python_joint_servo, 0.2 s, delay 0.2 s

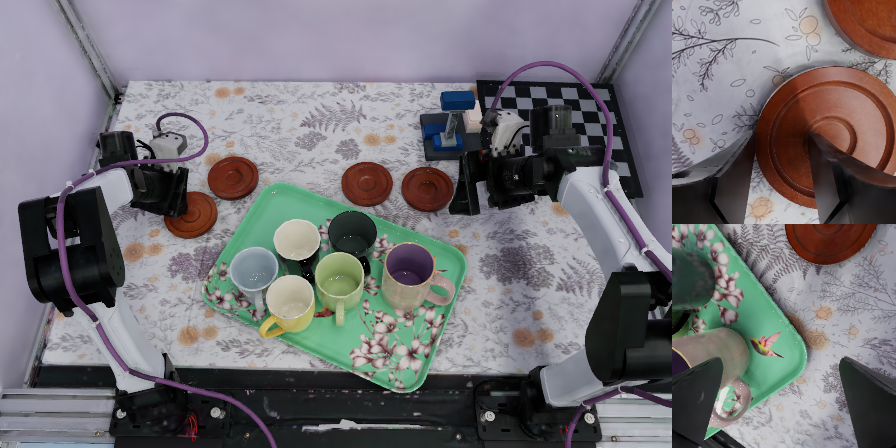R joints 3 86 68 -41 -29 -8, 337 -212 156, 43 50 -75, 41 -85 -33, 89. L joints 14 109 65 -16 20 29, 417 367 23, 55 -22 -81, -35 -94 2, 37. Camera -176 4 948, 51 3 -86, 1 -100 -2
right.servo_j([0.044, 1.508, 1.195, -0.716, -0.504, -0.141])
right.gripper.move(0.089)
left.servo_j([0.240, 1.896, 1.136, -0.278, 0.344, 0.499])
left.gripper.move(0.037)

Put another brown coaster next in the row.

left.servo_j([0.239, 1.821, 1.132, -0.283, 0.323, 0.497])
left.gripper.move(0.024)
